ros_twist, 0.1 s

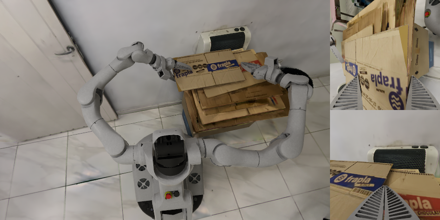R 522 -514 883, 80 44 -41, 43 -90 -10, 0. L 487 -132 868, 7 -73 -68, -6 67 -74, 119. Camera -195 30 1735, 46 -3 -89, -8 -100 -1

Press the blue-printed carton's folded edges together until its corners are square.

right_twist: {linear: {x: -0.005, y: 0.007, z: 0.004}, angular: {x: 0.00, y: 0.00, z: 0.00}}
right_gripper: {position: 0.000}
left_twist: {linear: {x: -0.002, y: -0.008, z: 0.000}, angular: {x: 0.00, y: 0.00, z: 0.00}}
left_gripper: {position: 0.120}
